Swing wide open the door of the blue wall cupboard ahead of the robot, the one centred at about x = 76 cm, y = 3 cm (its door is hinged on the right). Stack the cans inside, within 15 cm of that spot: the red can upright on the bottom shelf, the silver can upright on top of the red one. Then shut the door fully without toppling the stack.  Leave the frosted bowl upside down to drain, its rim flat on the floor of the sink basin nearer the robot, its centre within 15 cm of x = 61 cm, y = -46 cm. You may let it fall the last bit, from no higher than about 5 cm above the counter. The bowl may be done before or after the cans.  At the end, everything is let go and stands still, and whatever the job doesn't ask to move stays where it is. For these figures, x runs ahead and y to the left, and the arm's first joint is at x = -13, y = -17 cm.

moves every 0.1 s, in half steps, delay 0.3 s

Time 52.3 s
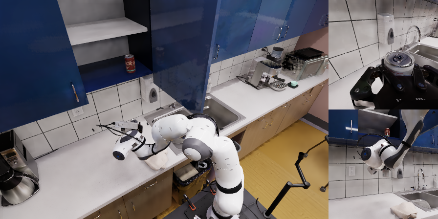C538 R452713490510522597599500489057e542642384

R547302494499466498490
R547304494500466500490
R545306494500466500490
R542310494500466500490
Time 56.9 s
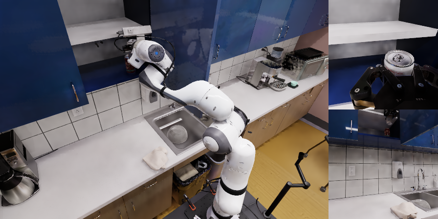C538 R453593507456523587590501544057e560635385

R464480559510500502490
R465480555510498502490
R469482550508498504490
R472486547507498502490
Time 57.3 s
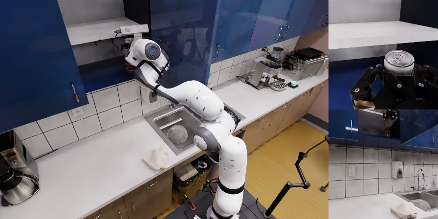C538 R450593515457522588590500544057e552639390

R475490542
R480492538
R483494533
R485496529
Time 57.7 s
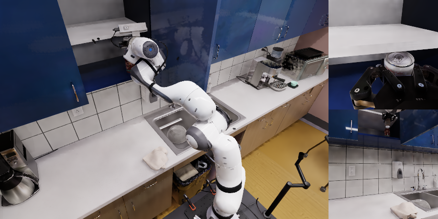C538 R447592519456520588589500545057e547643395

R486502527
R488506526
R491510523e495518531
R494514518e502512524
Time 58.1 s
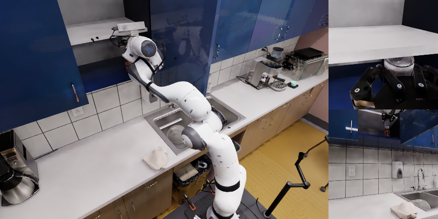C538 R445591522456519588590500545057e544646399

R500514518500502500490
R505514519
R504516515497502503490
R503520513496502501490
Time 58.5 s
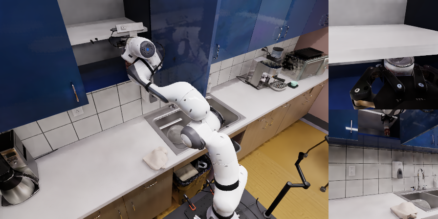C538 R443593523455519587589499546057e543648401

R505522512
R506520513
R506520513
R507518512
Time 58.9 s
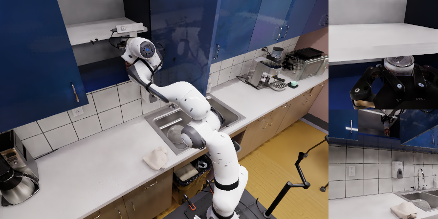C538 R443594523456520587589499545057e543648402

R506516510
R508512509
R508512509
R508512509
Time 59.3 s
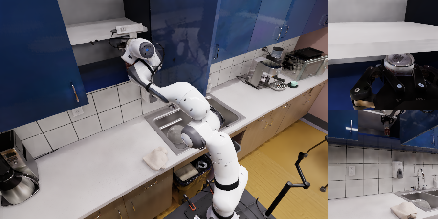C538 R443595524456521587589499545057e543648402

R508512509
R506512508
R505512509
R501512507
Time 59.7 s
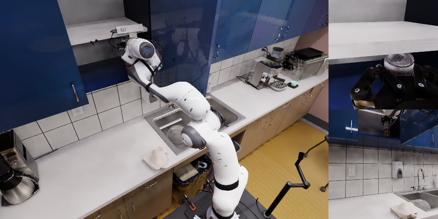C538 R443595524456521588589499545057e544647401

R500512506
R498512504
R497512505
R497512505
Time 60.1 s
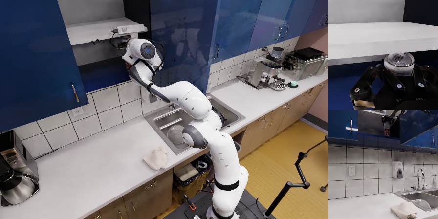C538 R444595524456520588589500545057e545647401

R497512505
R498508501
R500506500
R500506500499502498531
R500506500499502498531
R500506500499500498531
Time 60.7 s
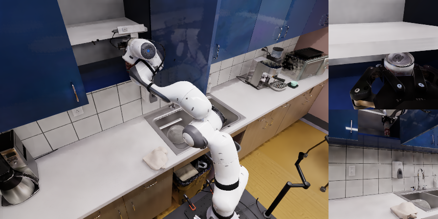C538 R444595524456520588589500545057e545646401

R500500497500500500523
R500488494500500500514
R500486494501500502506
R500488494
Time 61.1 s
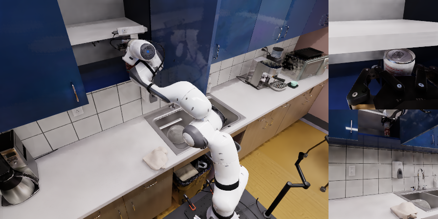C538 R444598525457521588590500544082e545646401

R497492497
R495496497
R496498498
hold
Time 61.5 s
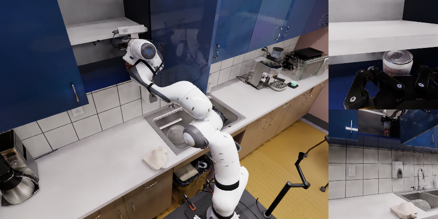C538 R445596524456521588590500544088e545646401

hold
hold
R505500493
R508502485
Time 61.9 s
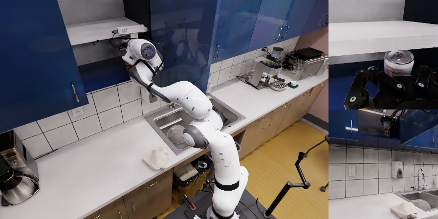C538 R444596524456521587589500545088e546645400

R519504463
R532506445
R545510420
R557516403
R558524399
R560530400494496500500
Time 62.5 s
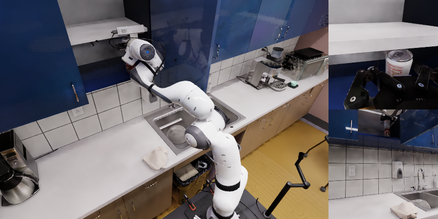C538 R446594519458519589590499543088e549642395

R550534416494494500500
R541534431496494498500
R525532452496494498500
R514528470
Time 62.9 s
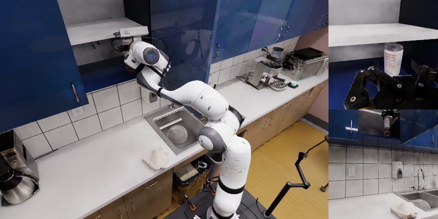C538 R453593507459519589591500542088e560635386

R505524481
R501518486
R498514488
R498510488
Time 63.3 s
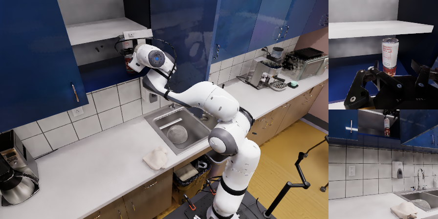C538 R456596502458521588590500543088e566633382

R499506490
R502502493
R502500496
hold
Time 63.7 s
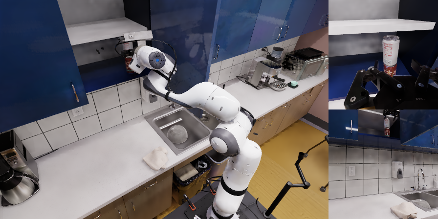C538 R456597501457521588590500544088e568633381

hold
hold
hold
hold
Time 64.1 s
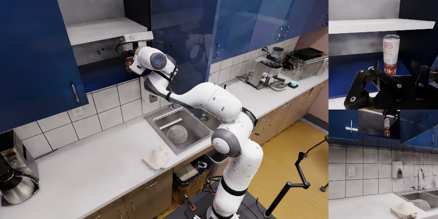C538 R456598500456521587589500545088e569632380

hold
hold
hold
hold
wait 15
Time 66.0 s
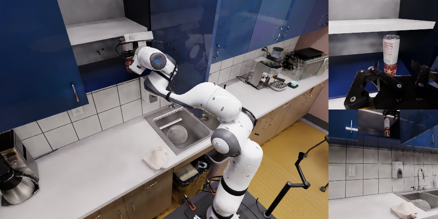C538 R456597501456521587589500545088e568632380

R512508480498500501460
R521516459495502504460
R543526417488502507460
R564536381479504510460
R591538345471506512460
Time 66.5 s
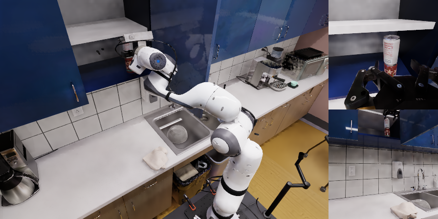C538 R455597500457520588590501544076e570632379

R612540319465508511460
R627540309461508512460
R633544307458508515461
R637546314453510516470
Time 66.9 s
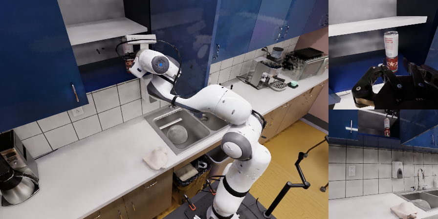C538 R461597484457525587590512541040e580631372

R637548322452510517478
R639546330449510517488
R642542336447510518500
R646538348446510519500
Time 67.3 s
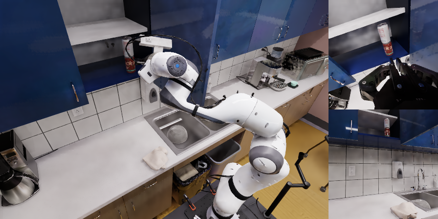C538 R481597455459538583590530531002e600634359

R649532354444512521500
R656528366441512523500
R662522376438512526500
R671514398435512531500
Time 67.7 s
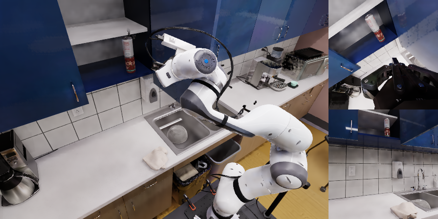C538 R499598435460551576588544517000e612639351

R675510416432512534500
R677508456430510541500
R676508485428510545500
R655514529430506551500
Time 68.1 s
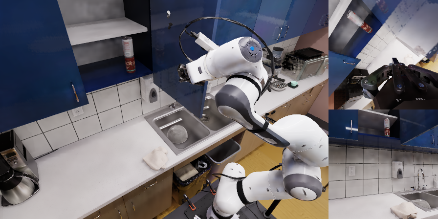C538 R527597418456566561578562490000e624647346

R634518557431504555500e560536541
R596526589435500560500e562538552
R567532608436496564500
R521536624441492570500
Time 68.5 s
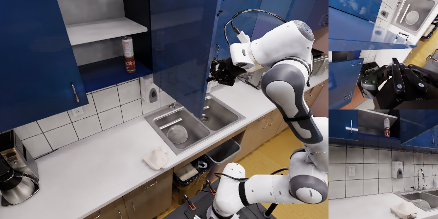C538 R550596422443568546560572466000e631652347

R488540635448492575500
R451546625454492573500
R427550612458490572500
R410548579467490560500
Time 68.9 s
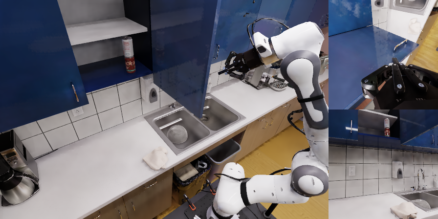C538 R560599442423556531532576443000e638656354

R402544551473488552500
R413534518483488535500
R429526497488488523500
R454518486493490514500
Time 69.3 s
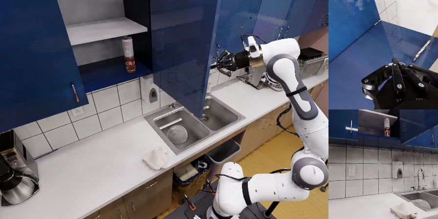C538 R551603461409534524508571430000e643660360

R473514483495490510500
R482512481496490508500
R485510482498490507500
R485512482498490507500
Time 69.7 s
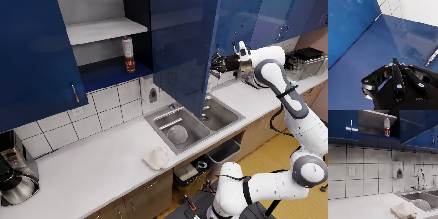C538 R544605462407529523504569428000e644662362

R485512482498490507500
R487512485500490506500
R492508491501492504500
R496504495503494503500
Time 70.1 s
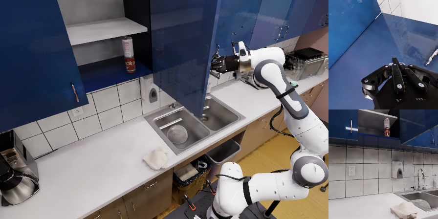C538 R543605461406528521504568427000e644662362

hold
R501502504
R502500506
R501500507
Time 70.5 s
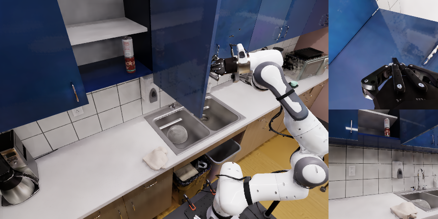C538 R542606459405526518505568427000e646664363

R501498504
R500498503
hold
hold
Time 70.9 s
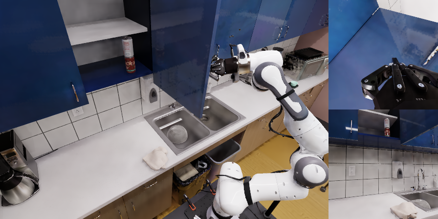C538 R542607460405525517505569428000e646665363

hold
hold
hold
hold
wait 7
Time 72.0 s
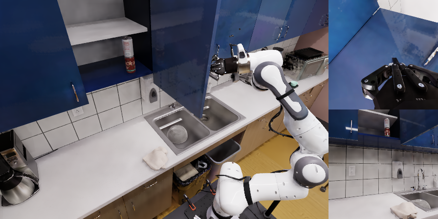C538 R542606460405526518505569428001e646664363

hold
R484502487
R465502474
R441504458499504498500
R424506447497508500500
R405510436497516500500
R392512431497522500500
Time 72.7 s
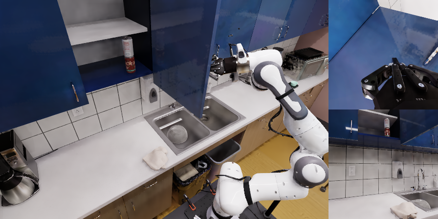C538 R539605458405525517506569428000e645663362

R372516425496526498500
R353516422496530498500
R344518433497530500500
R342518442497532500500
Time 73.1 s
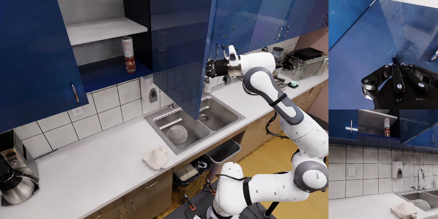C538 R525604449406525525500569428000e641660356

R342516461496532501500
R343514475496532501500
R343508491497532503500
R342506502498532501500
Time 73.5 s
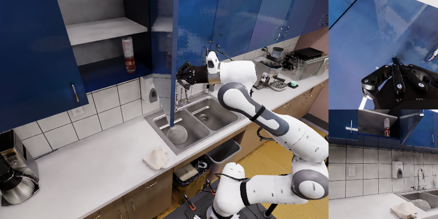C538 R500605439411526537490569429000e631652348

R341500516498530501500
R340492527500528500500
R340486540501524502500
R338482550501520502500
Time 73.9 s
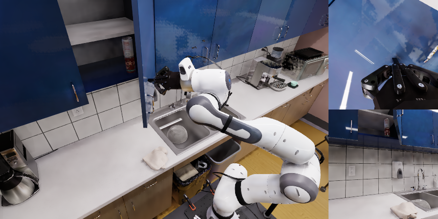C538 R477608437417527549480568430000e613642343

R341480563503516503500
R342478570503514503500
R350476579503514503500
R355474586501514504500
